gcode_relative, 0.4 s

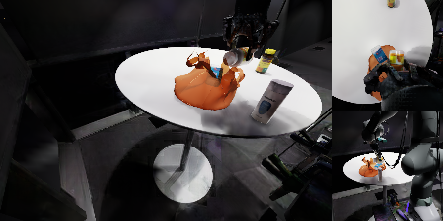R 527 90 140, 3 -28 -96, -100 -7 -1, 54. Camera 289 524 253, 64 -44 -62, -54 -84 4

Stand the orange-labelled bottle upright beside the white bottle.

G91 G1 X-50.2 Y-9.5 Z-7.9 A29.1 B2.3 C4.6 S14.4
